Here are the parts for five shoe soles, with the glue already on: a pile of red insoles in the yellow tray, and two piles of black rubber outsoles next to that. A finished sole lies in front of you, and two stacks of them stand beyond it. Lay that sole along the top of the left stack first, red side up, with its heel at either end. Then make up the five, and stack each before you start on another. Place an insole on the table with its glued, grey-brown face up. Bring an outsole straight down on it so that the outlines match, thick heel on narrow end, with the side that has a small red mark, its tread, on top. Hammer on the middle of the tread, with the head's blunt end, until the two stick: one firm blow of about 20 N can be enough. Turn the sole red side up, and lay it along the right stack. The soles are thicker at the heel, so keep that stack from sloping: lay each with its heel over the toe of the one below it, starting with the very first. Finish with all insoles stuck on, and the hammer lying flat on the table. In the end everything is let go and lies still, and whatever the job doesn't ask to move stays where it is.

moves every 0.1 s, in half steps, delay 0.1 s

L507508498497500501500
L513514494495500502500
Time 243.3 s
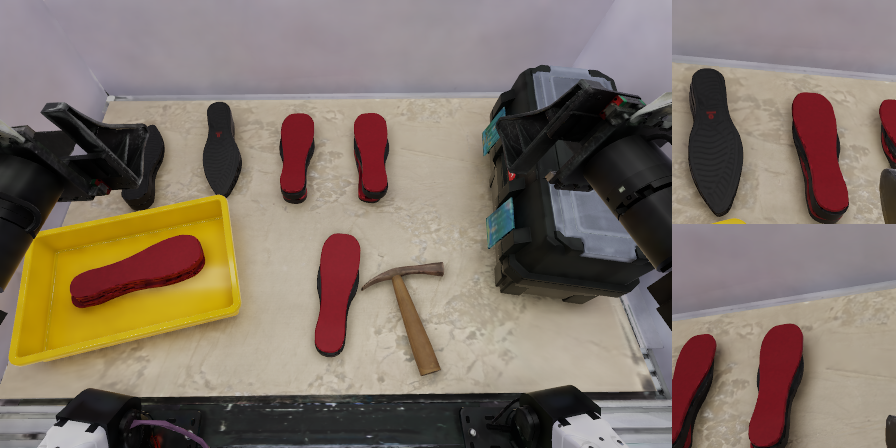C561 R556579323483512598595529513091 L432578321510504599597478491091

L530538487486502503500
L543556481481502506500
L531550484483498507500
L528554482480494508500
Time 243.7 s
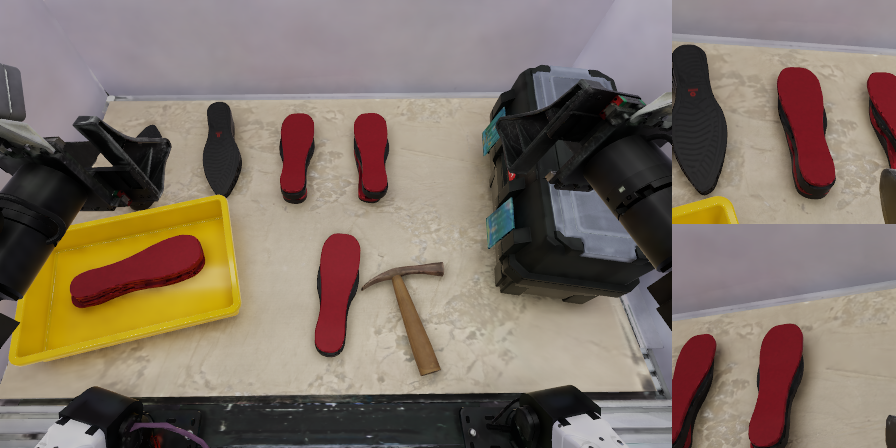C561 R556579323483512598595529513091 L441585319517511598597480486091

L525554484480492508500
L537566479476492508500
L527554484481494506500
L524560485478490507500
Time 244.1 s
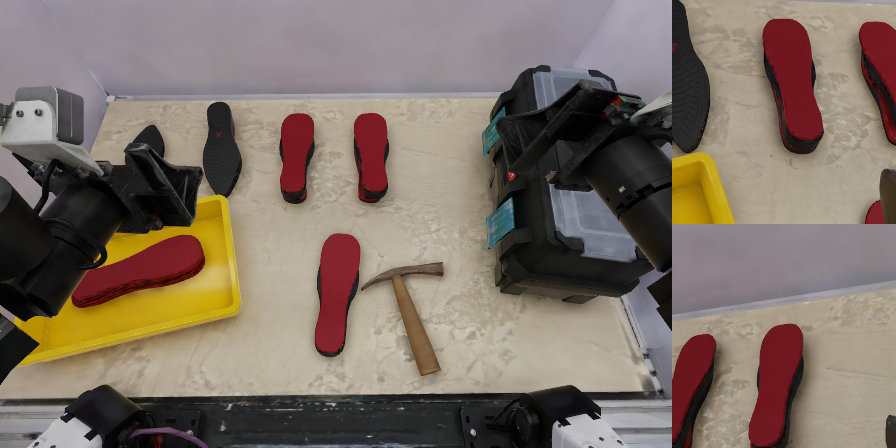C561 R556579323483512598595529513091 L448592315519521596597483484091

L523562485478490507500
L535568479476490506500
L530554481481494506500
L527556484481490506500
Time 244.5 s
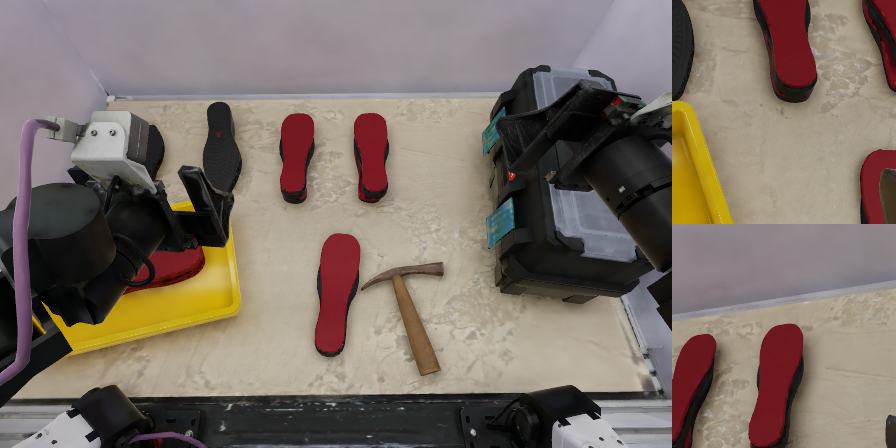C561 R556579323483512598595529513091 L455602312519533593598486485091

L527558484479490505500
L540566478476492506500
L530554481481494506500
L528550482482492504500
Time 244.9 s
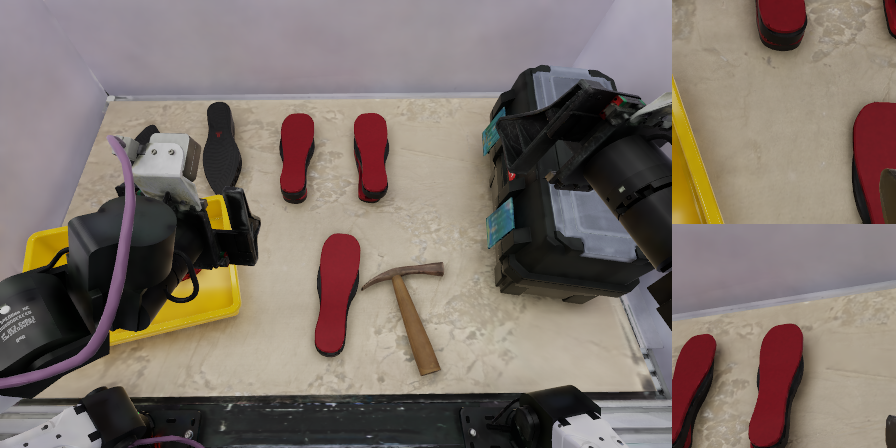C561 R556579323483512598595529513091 L462612309517545588598490486091

L530546483483492505500
L544556480479494505500
L536542483483494505500
L533536484484492503500
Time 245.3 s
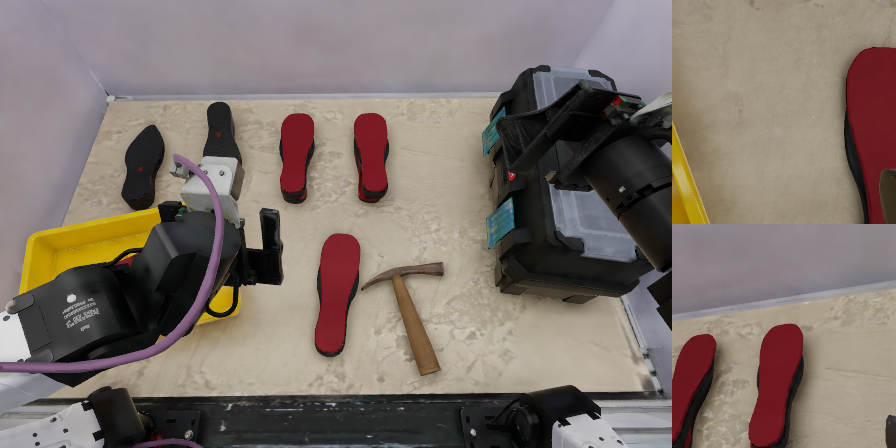C561 R556579323483512598595529513091 L469623306515556581599494486091

L537528486487492500500
L551534482485494501500
L541526487487494500500
L541528487487494502500
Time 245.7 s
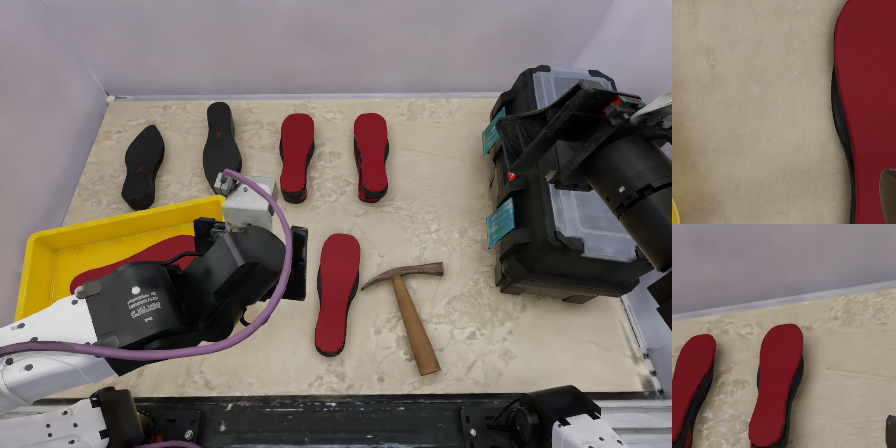C561 R556579323483512598595529513091 L475632302513565575599496486091

L545528487485494499500
L560538481480498501500
L548532483483498500500
L550536480481500500500
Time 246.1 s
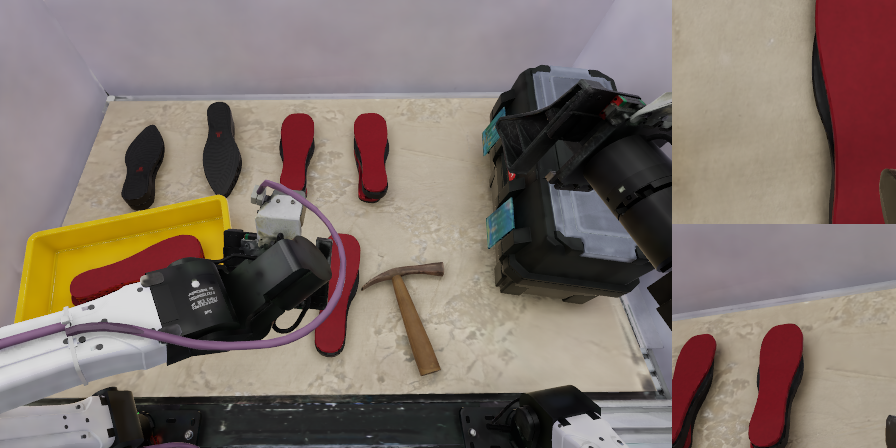C561 R556579323483512598595529513091 L482640300510572569599499487091

L552534478481500500500
L561538477479500499500
L552534478481500500500
L541528481483500500500
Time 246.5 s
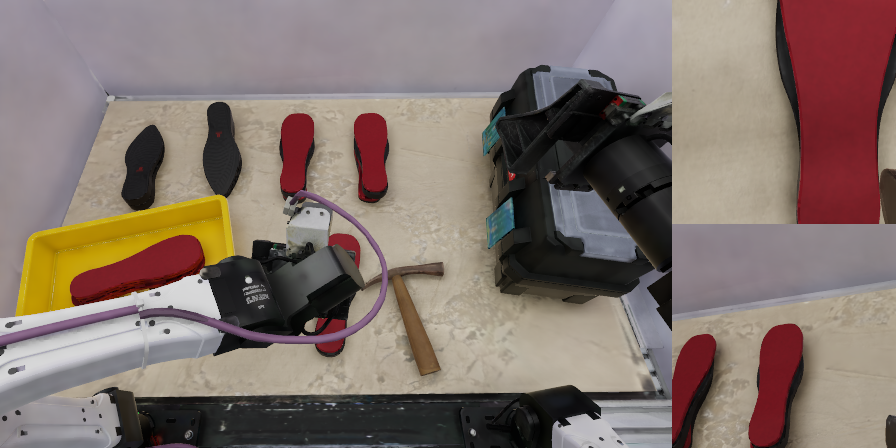C561 R556579323483512598595529513091 L488648297508578562599500486091

L535516485487500500500
L536512488490500498500
L533510486490500498500
L526508488492500499500
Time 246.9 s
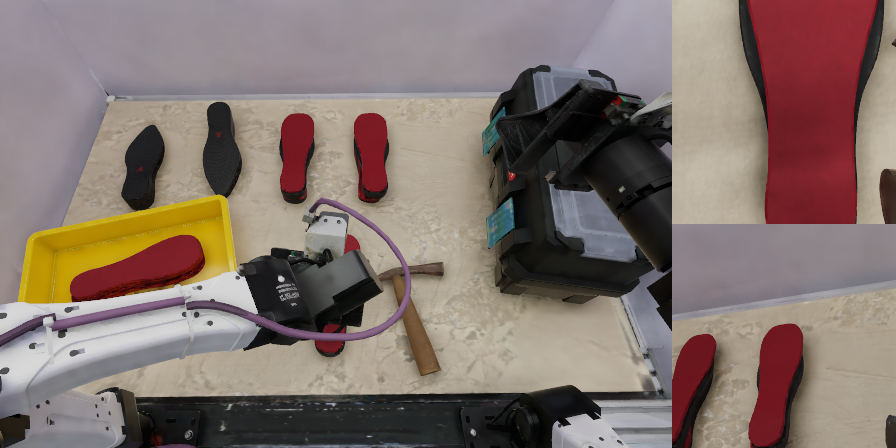C561 R556579323483512598595529513091 L492653295508582557599500486091

L524502492492500499500
L519496494
L519498494
L518498492496500501500
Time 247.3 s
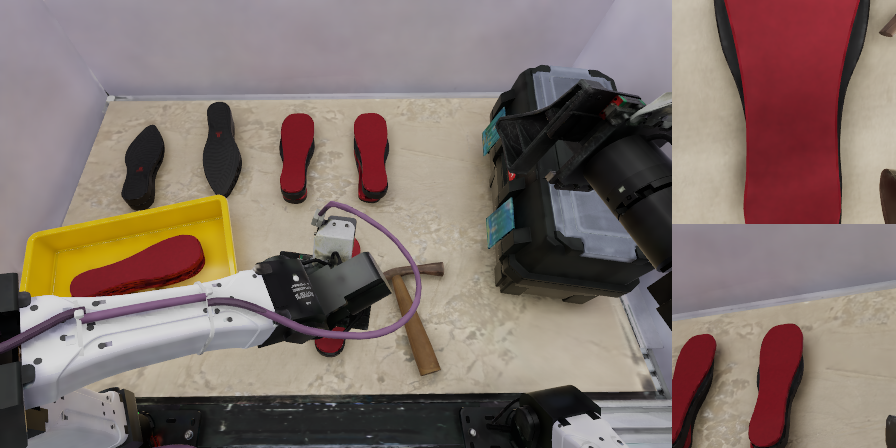C561 R556579323483512598595529513091 L494655295508584554599500486091

L518502492
L517500493496500501500
L513496494
L511490498
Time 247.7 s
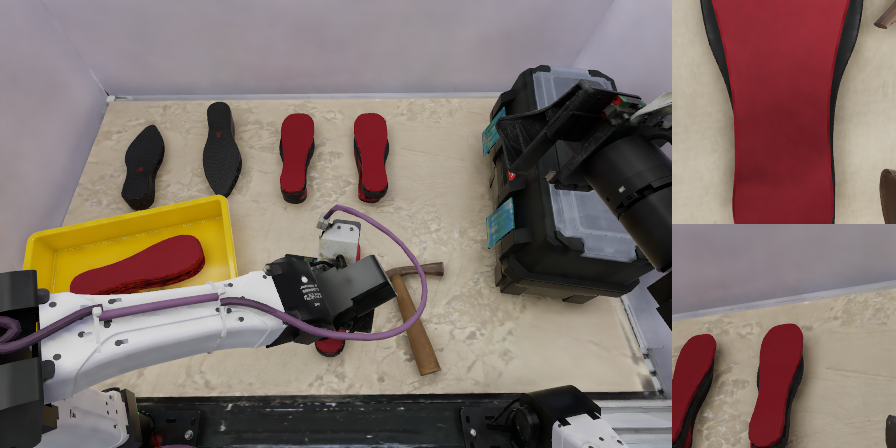C561 R556579323483512598595529513091 L496657294507585552599501485091

L511488498
L509488499
L507488498
L507490498
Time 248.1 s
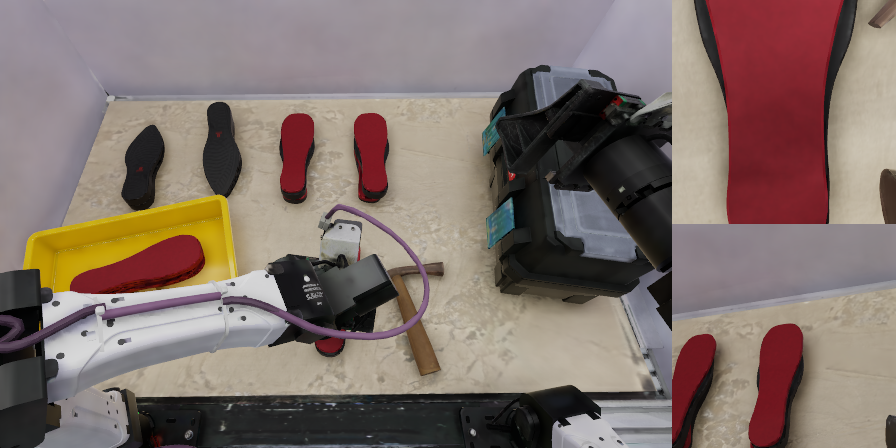C561 R556579323483512598595529513091 L497656294508585552599500485091

L503494499
hold
hold
hold
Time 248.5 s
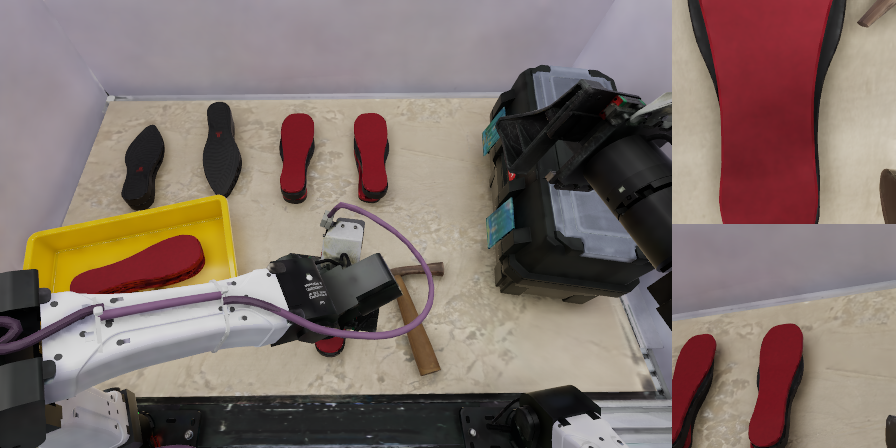C561 R556579323483512598595529513091 L497655293507585552599500486091

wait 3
L500506500
L502514501
L503532499
L503546499
L501548498
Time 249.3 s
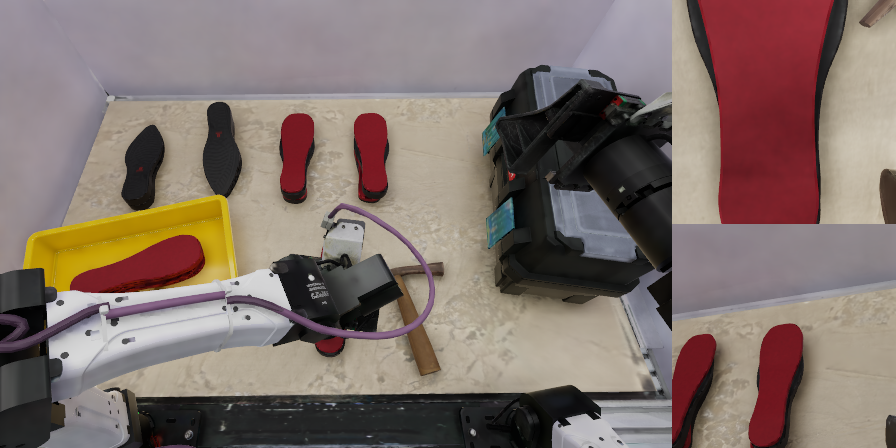C561 R556579323483512598595529513091 L498657294507585552599500486091

L499548496500502500500
L501540496
L503536497
L499534496
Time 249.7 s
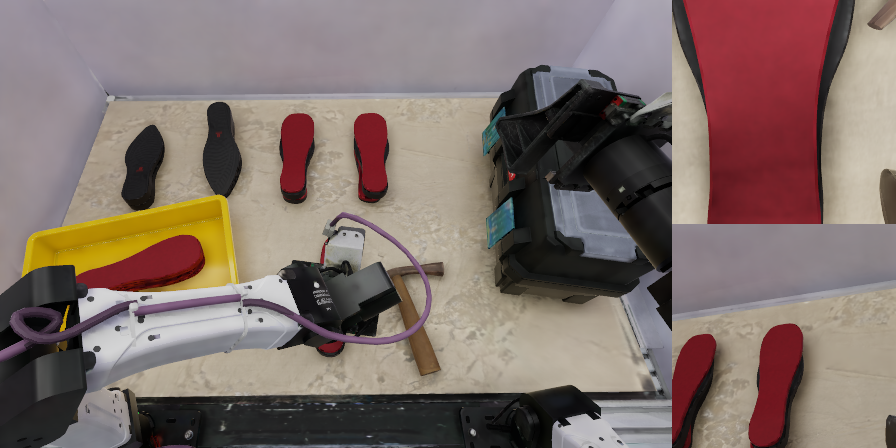C561 R556579323483512598595529513091 L498663293507585552599500486091

L499532497499502497500
L497526497
L497526497
L495528496
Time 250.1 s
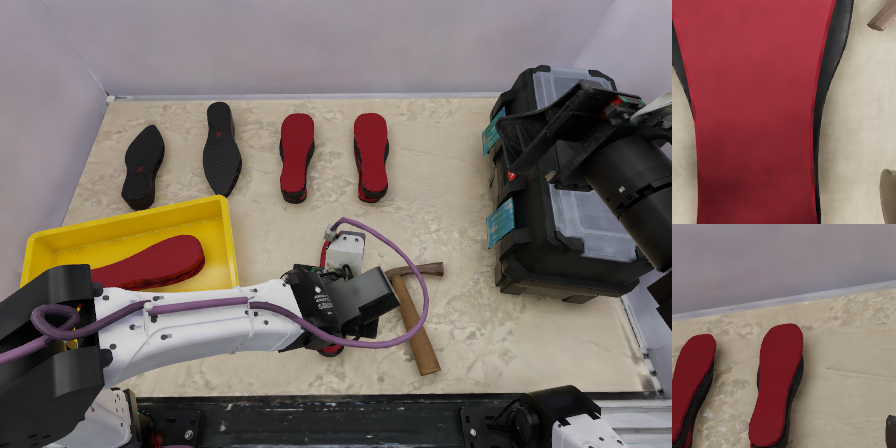C561 R556579323483512598595529513091 L498665293508585552599499485091

L493528495
L493524495
L493518495
L493514495
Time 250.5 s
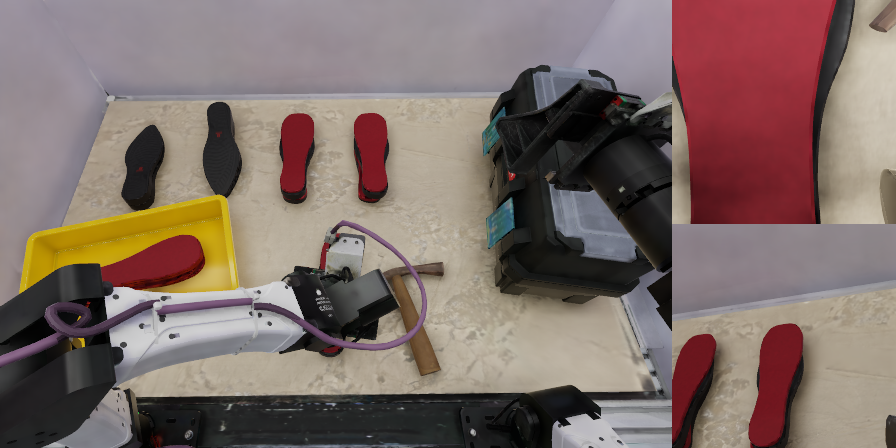C561 R556579323483512598595529513091 L499667293509585552599499485091

L493514495
L491514495
L492512497
L496506499
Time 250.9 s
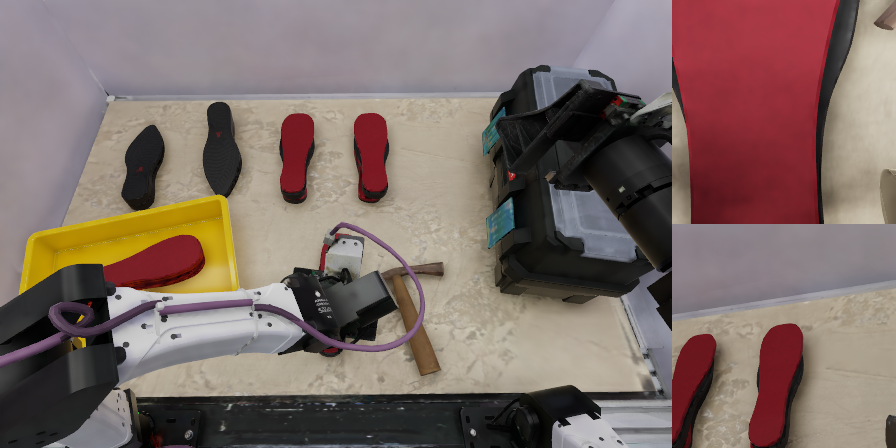C561 R556579323483512598595529513091 L498668293508586551599499485091

hold
hold
hold
hold
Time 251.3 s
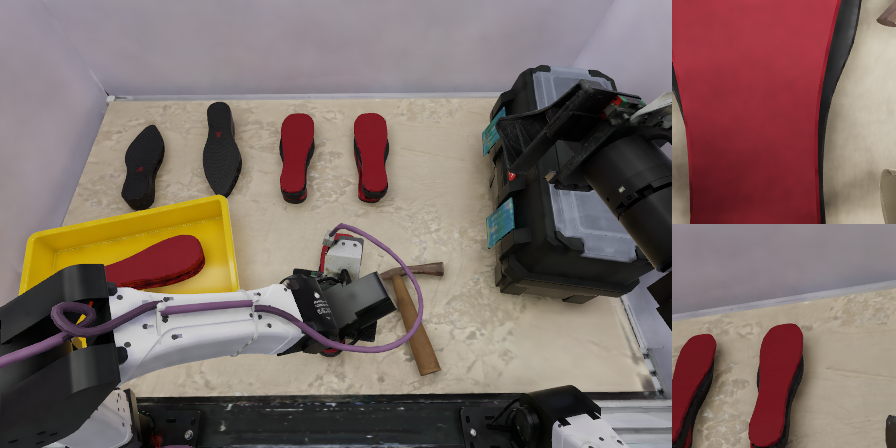C561 R556579323483512598595529513091 L498668293509586551599499485091

hold
L498500499502502501460
L498500499502502501460
L497500501500502500460
L501498503500502500460
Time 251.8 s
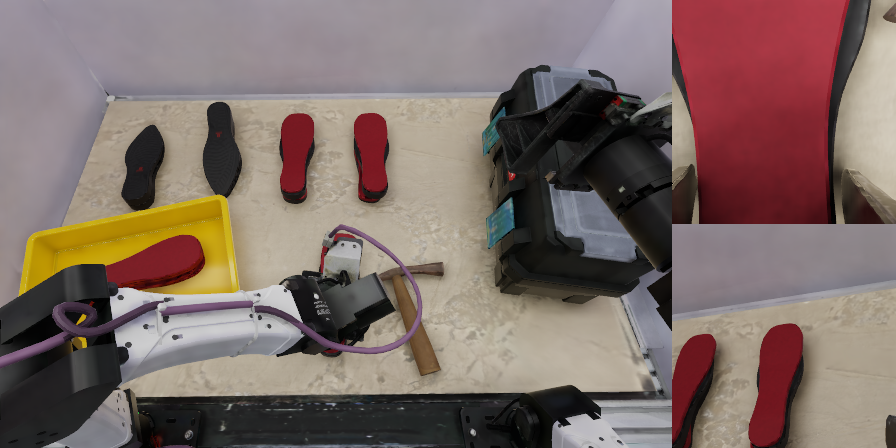C561 R556579323483512598595529513091 L498669292509586551599499485059

L501498503500500500460
L502496501500500500460
L502494501
L502490501
L502480501
L501470503
L501452504
L499436508
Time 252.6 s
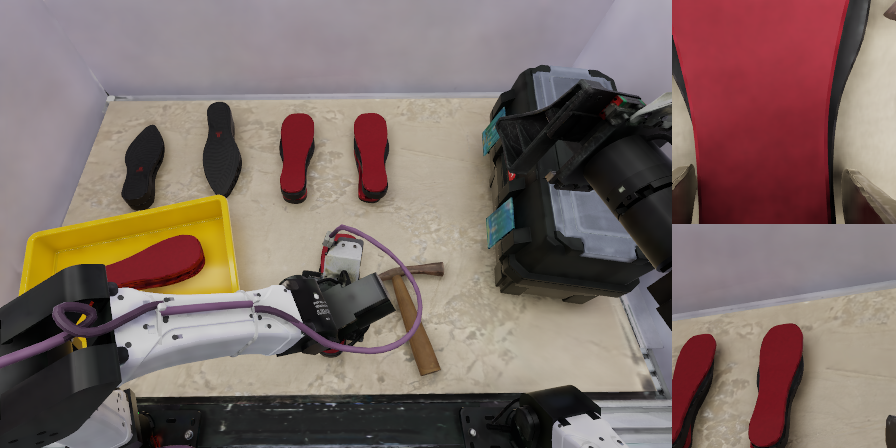C561 R556579323483512598595529513091 L497669292508586550599501484059

L499418527
L499402544505498493490
L494388576505496491490
L484384598505494493490
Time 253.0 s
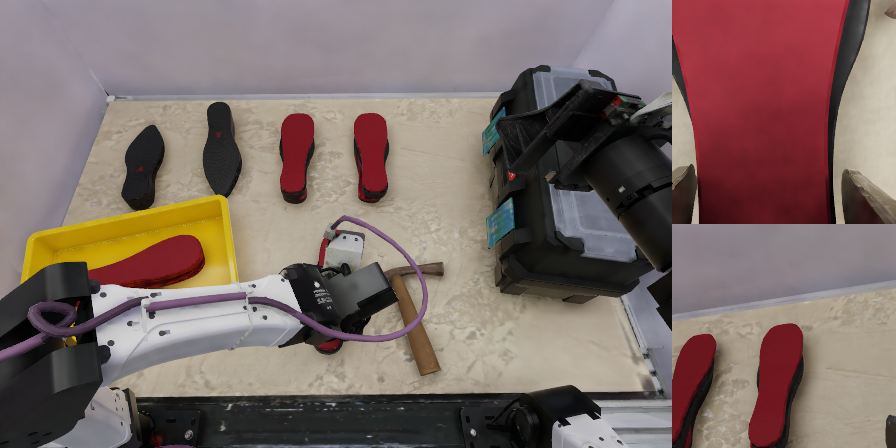C561 R556579323483512598595529513091 L496662295506587549599502484059

L480394603504494495490
L476406596
L477420583501500498490
L485444554
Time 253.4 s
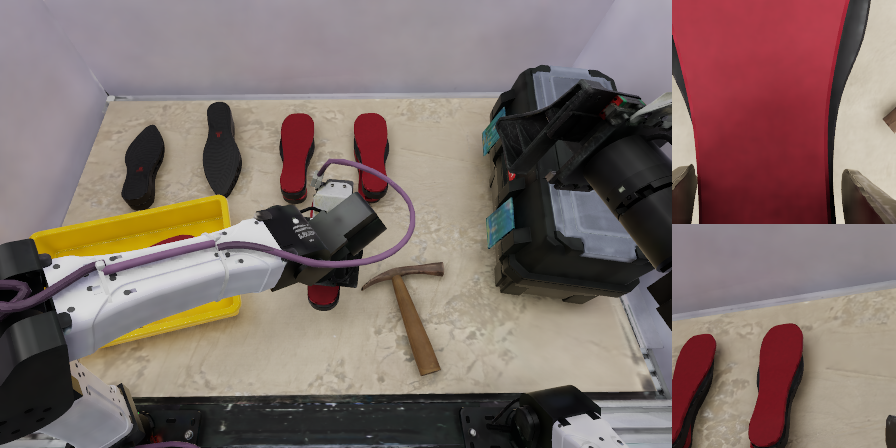C561 R556579323483512598595529513091 L493650311506587550599500489059

L485452558
L485462565500500500490
L482460581
L486462569
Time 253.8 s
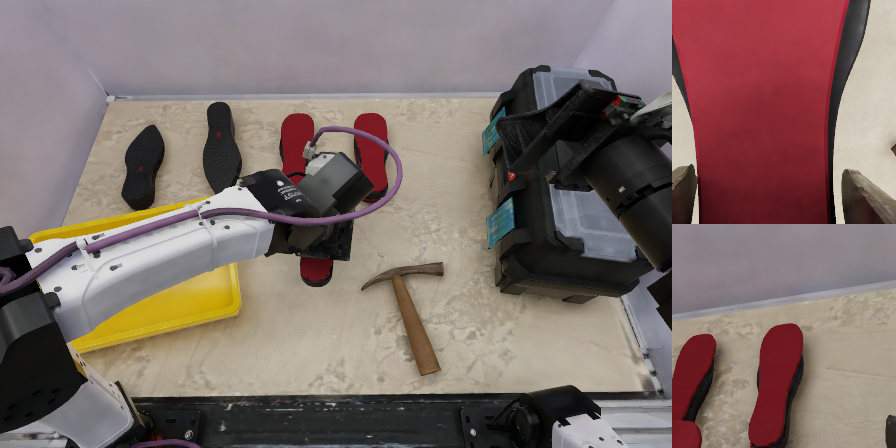C561 R556579323483512598595529513091 L490646320505587549599500489059

L487462572503498499490
L487466572
L485466588501498498490
L485470571
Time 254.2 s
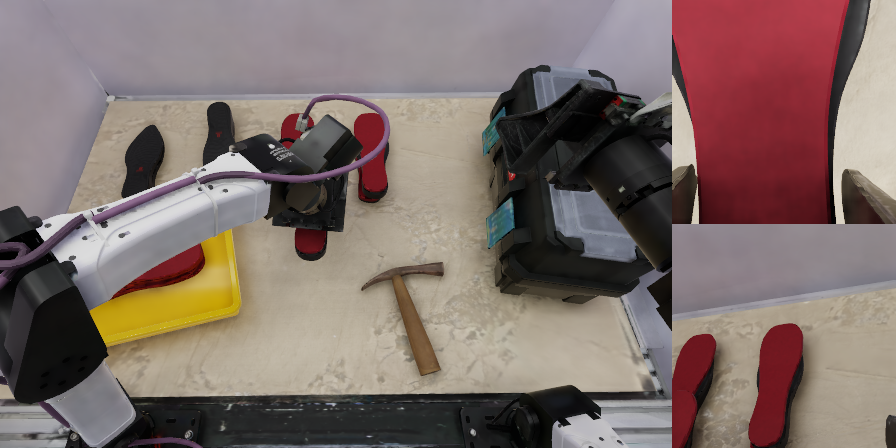C561 R556579323483512598595529513091 L488643331505587548600500491059

L480472574
L482474572501500498490
L483474588501498498490
L487476572
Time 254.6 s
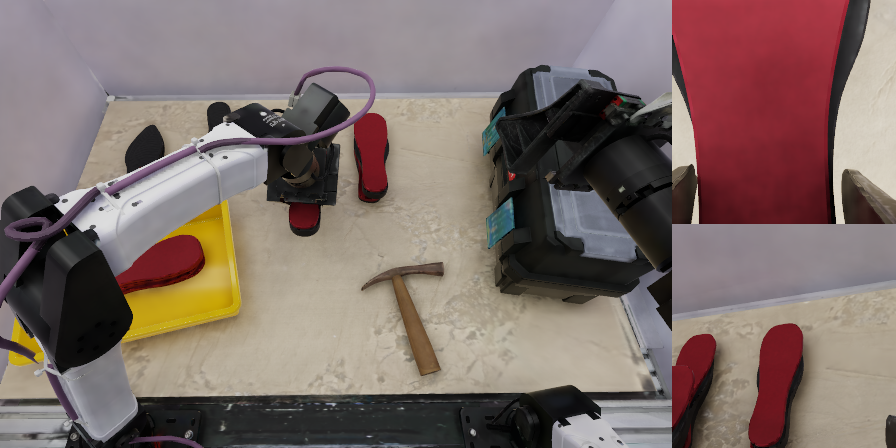C561 R556579323483512598595529513091 L485642342504588547600500493059

L481484572
L481488570501498498490
L481488587
L485486571
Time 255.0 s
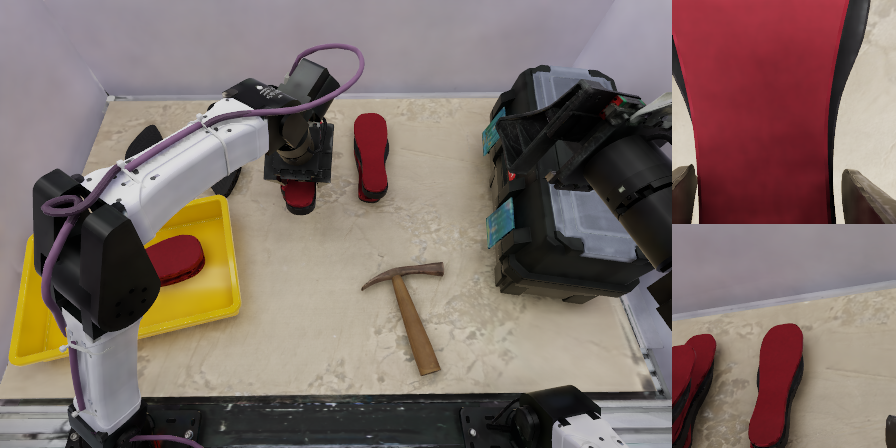C561 R556579323483512598595529513091 L483643353503588547600500494059

L480496567503498499490
L483498560501498498490
L488498568
L487500559
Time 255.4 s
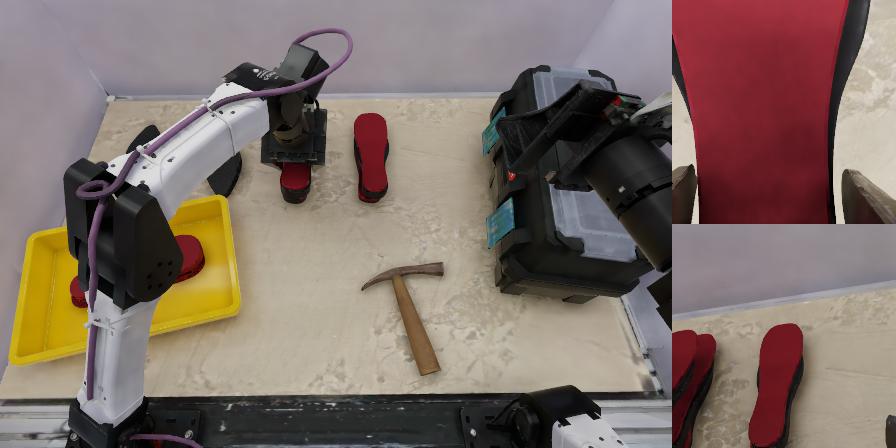C561 R556579323483512598595529513091 L480646362502589546600500496059

L483500547503498499490
L486496538
L494492534506498496490
L497490531506498496490
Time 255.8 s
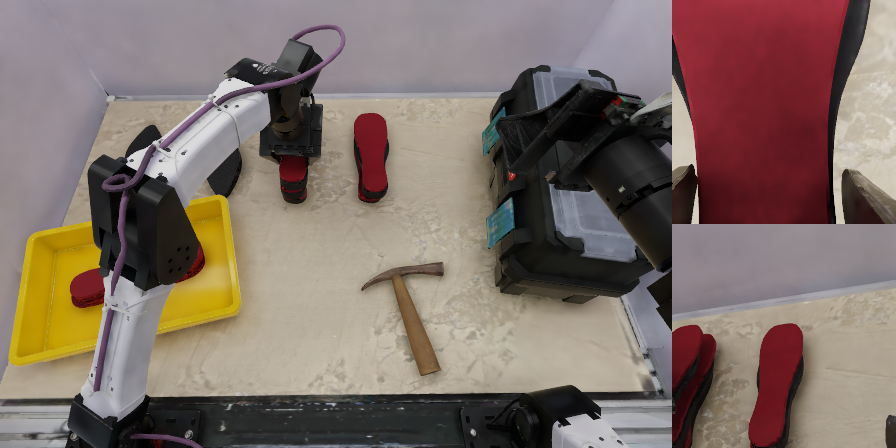C561 R556579323483512598595529513091 L478649367500589545600501497059

L495490530506498496490
L495486532506498496490
L494488528506498496490
L494490523506498496490
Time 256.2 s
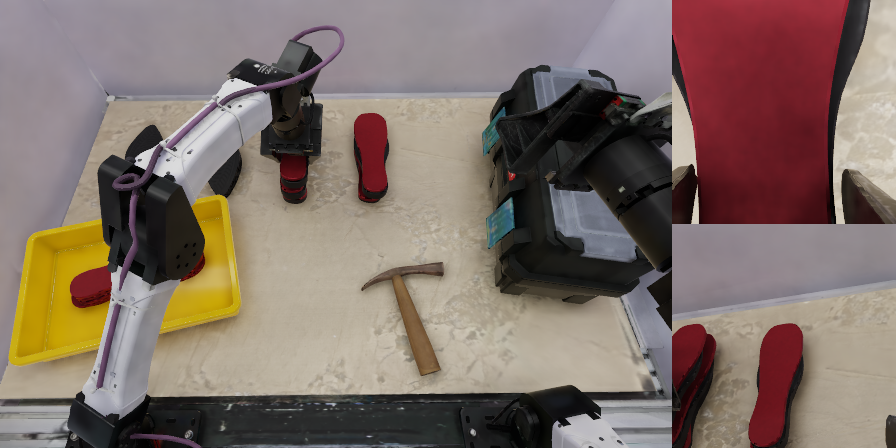C561 R556579323483512598595529513091 L478651370500590544600501497059

L495490519506498496490
L498488518506498496490
L500488517506498496490
L500488517506498496490
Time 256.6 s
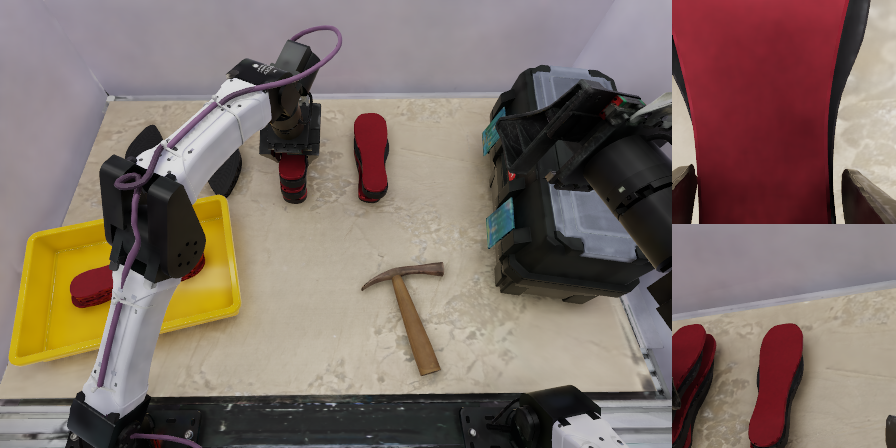C561 R556579323483512598595529513091 L477652370500590544600501497059

L500486517508498496490
L500482517508498495490
L500482517508498495490
L500482517508500496490
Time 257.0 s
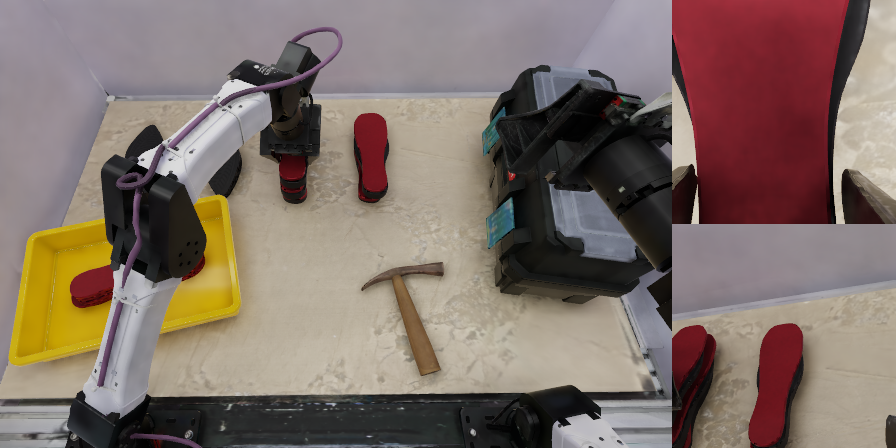C561 R556579323483512598595529513091 L477652371500590545600501497059

L500484513506500496490
L501486509
L502486505
L503486503
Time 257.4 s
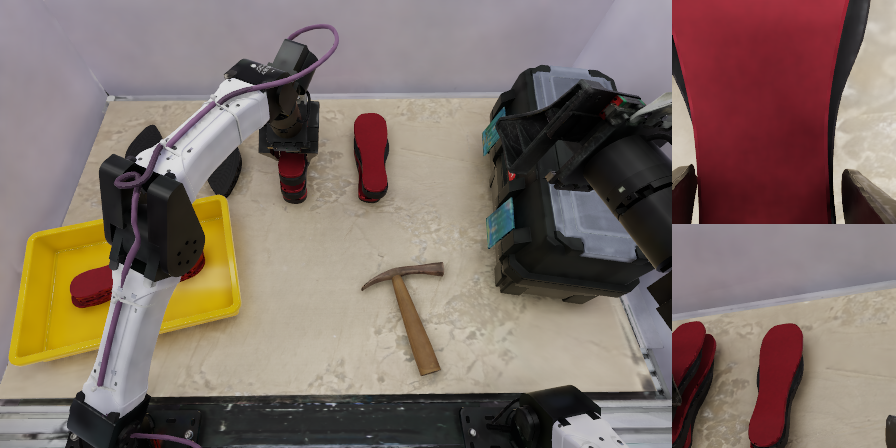C561 R556579323483512598595529513091 L477652372501589546600500498059

L504488501
L502488501
L502488501
L502488501
L502490501
L502490501
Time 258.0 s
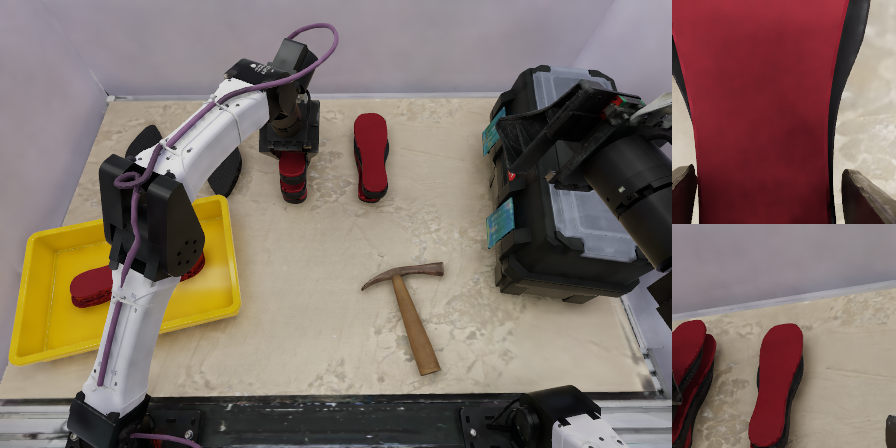C561 R556579323483512598595529513091 L477652372502589546600499497059

L501492498
L501492498
L501492498
L501494498
L501494498
L501494498
L501494498
L501494498
L501494498
L500494500
L498498499
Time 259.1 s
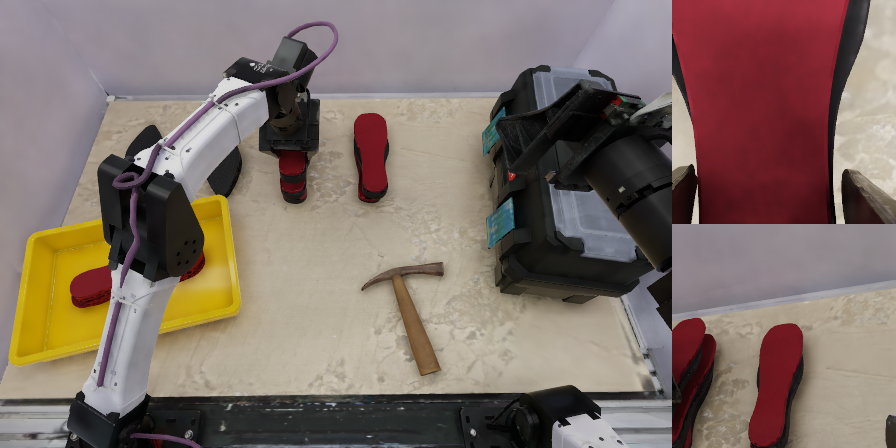C561 R556579323483512598595529513091 L477651372502588547600499497059

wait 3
L501506498
L501508498
L499518497
L498526499
L498528499
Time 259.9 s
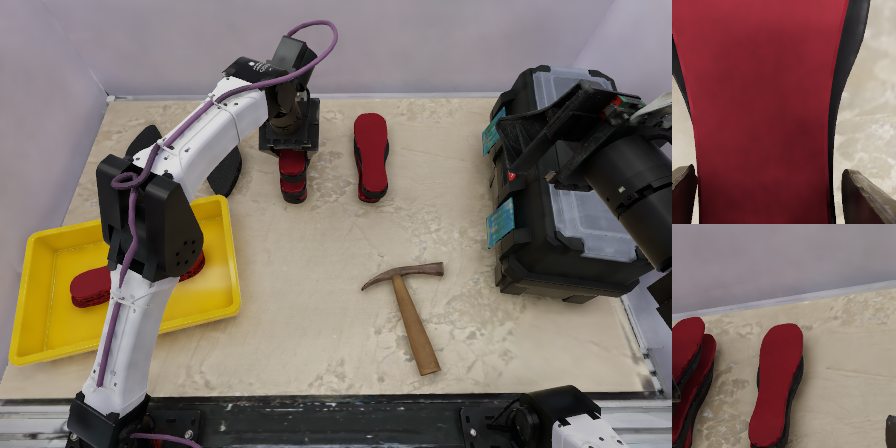C561 R556579323483512598595529513091 L477651372502588547600499497059

L499530502
L501530503
L499530502
L501526503
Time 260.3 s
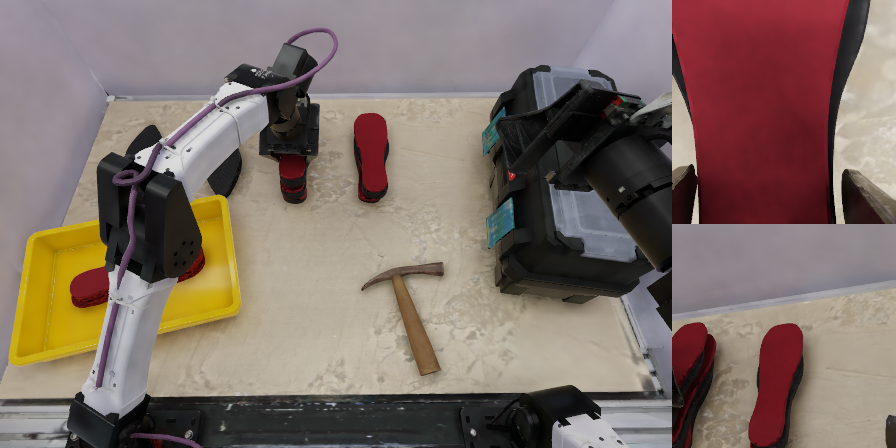C561 R556579323483512598595529513091 L477655372502589546600499497059

L501522504
L501518504
L499516502
L498516499
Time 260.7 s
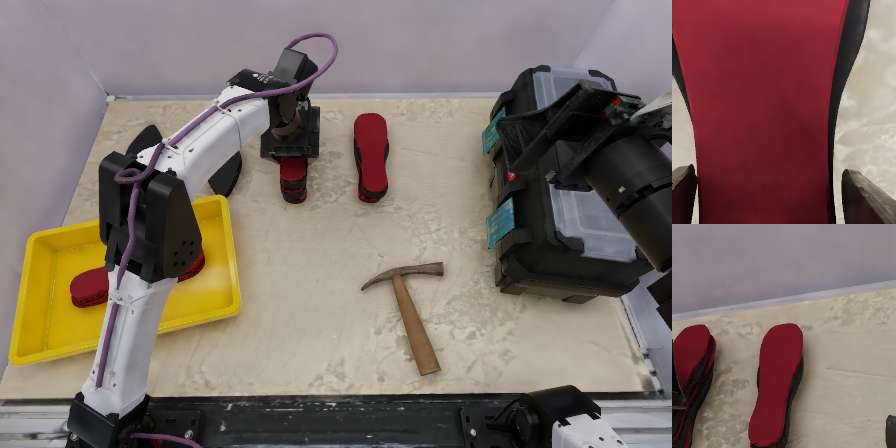C561 R556579323483512598595529513091 L477656372502588547600499497059

L498514499
L499510502
L497510501
L498510499
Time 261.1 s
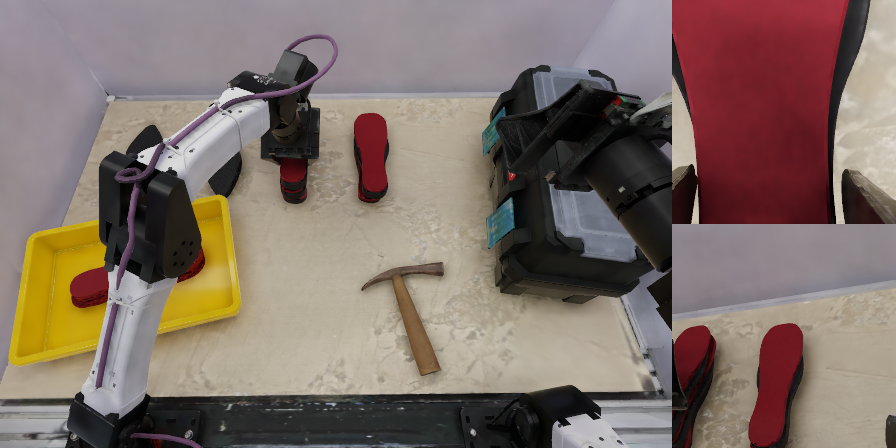C561 R556579323483512598595529513091 L477656372502588547600499497059

L498510499
L498508499
L499504502
hold
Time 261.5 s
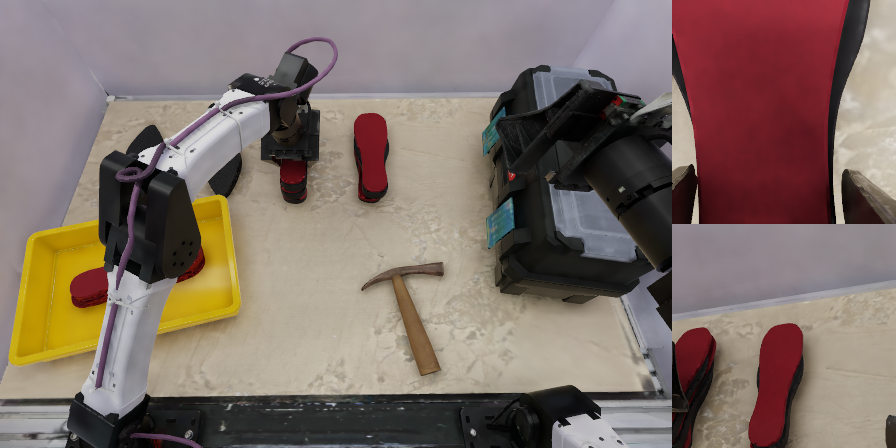C561 R556579323483512598595529513091 L477657372502588547600499497059

hold
hold
hold
L498502499498500499532
L498502499498500499532
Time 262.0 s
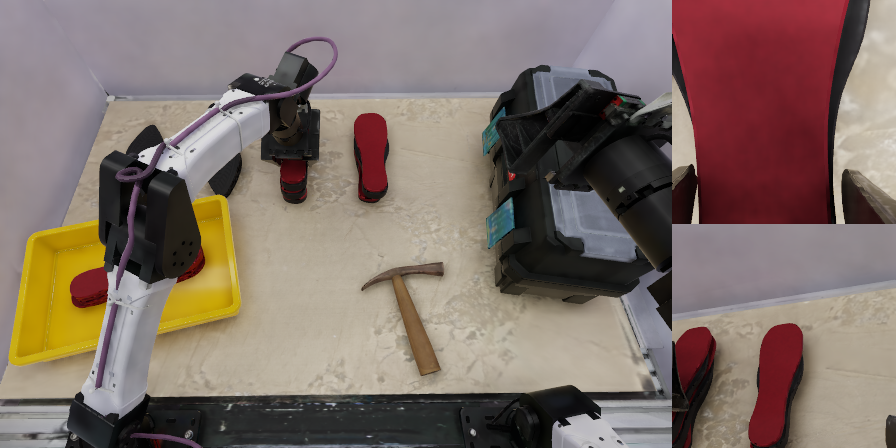C561 R556579323483512598595529513091 L477657372502588547600499497059

L498502499498500499530
hold
hold
L499504497
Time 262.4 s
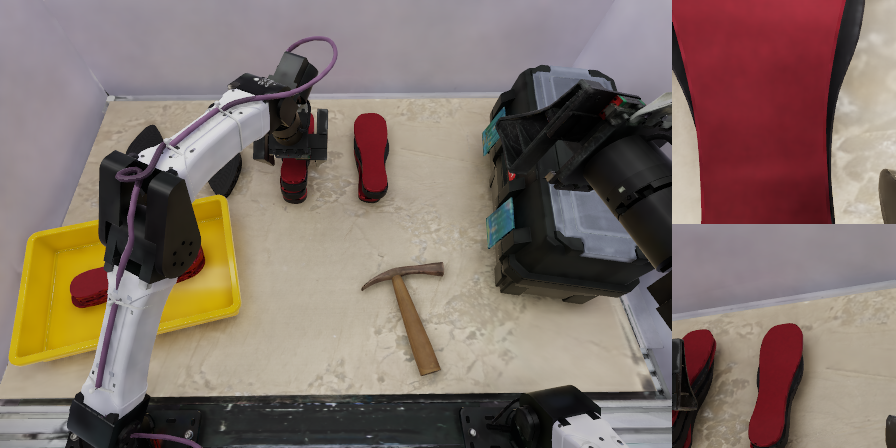C561 R556579323483512598595529513091 L477657372503588547600499497090

hold
L499498497
L499494497
L499480497
L498470495
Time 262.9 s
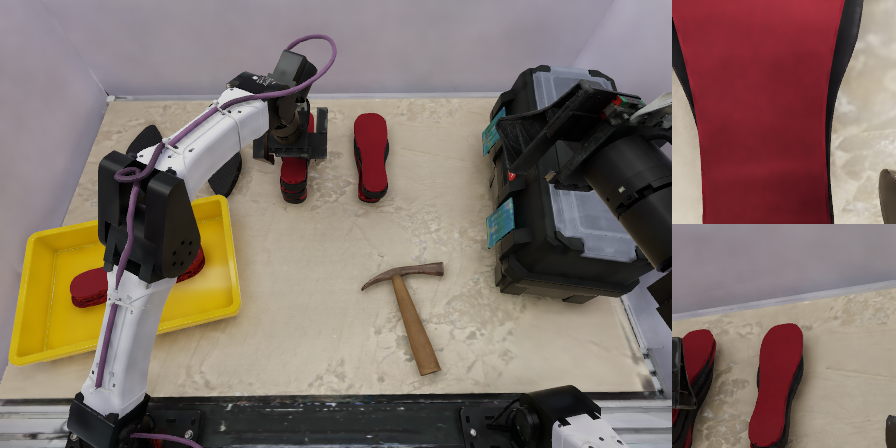C561 R556579323483512598595529513091 L477656373503588547600498497090

L496458492
L495452490
L488454481492502505500
L484464475489504507500
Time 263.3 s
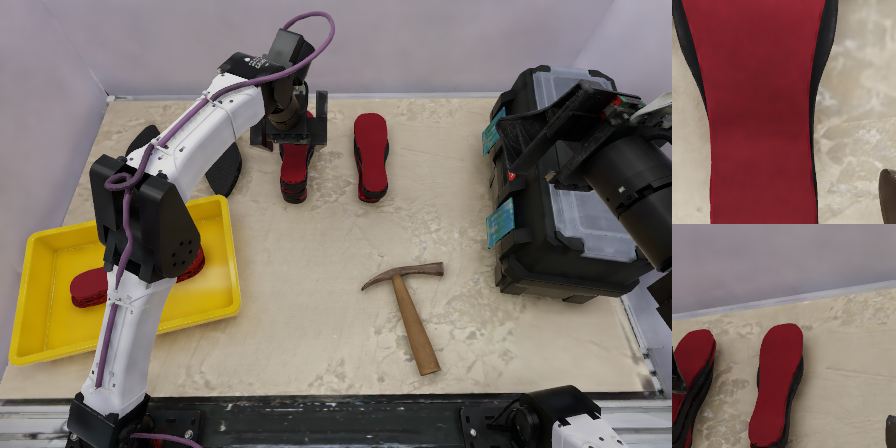C561 R556579323483512598595529513091 L478642375505585552600495497090

L461496454483512511500
L443514441480520514500
L425520431480526514500
L422504438488530509500
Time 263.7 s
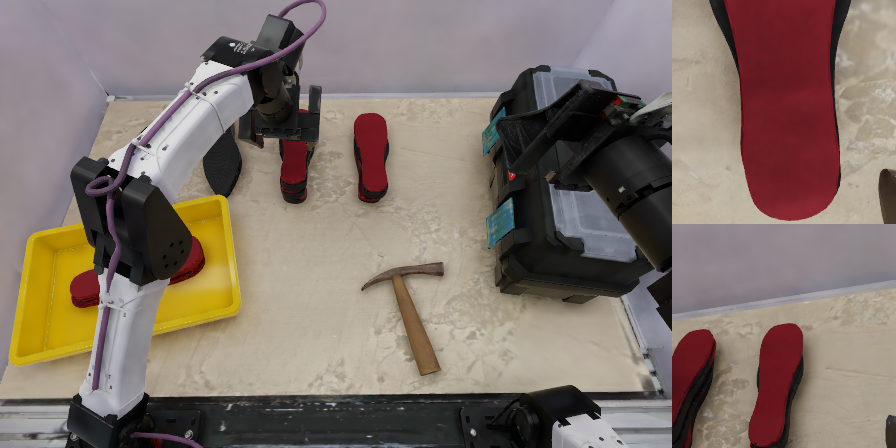C561 R556579323483512598595529513091 L470642367503590543600501491090

L431496450496534505500
L437502452499536504500
L440514453496538505500
L440524449494538506500
